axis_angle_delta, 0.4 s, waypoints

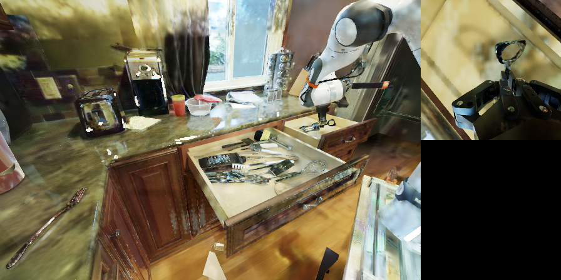R 346 -510 -66, -14 -36 -92, -40 87 -27, 10. Camera 205 602 336, 62 -62 -48, -72 -70 -3

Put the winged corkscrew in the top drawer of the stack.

position: 0.4 -5.6 -4.2; rotation: 0.06 -1.00 -0.02 6.8; gripper: 0.0
